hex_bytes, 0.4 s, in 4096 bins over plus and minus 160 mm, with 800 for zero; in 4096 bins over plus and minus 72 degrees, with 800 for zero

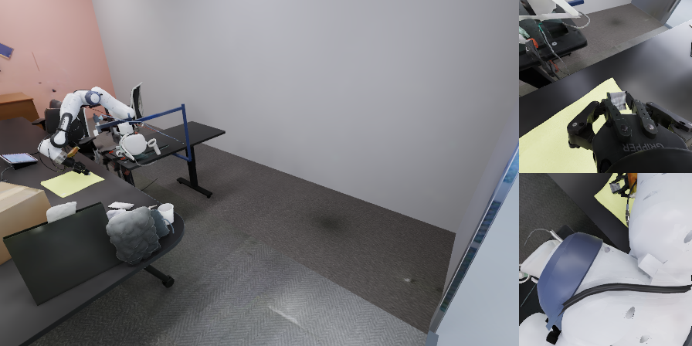R -1318 968 1802, 64 74 19, 32 -3 -95, 39. Camera 1024, 0 47 88, 100 0 0

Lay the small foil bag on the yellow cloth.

5B19347B37AE81785E8F7
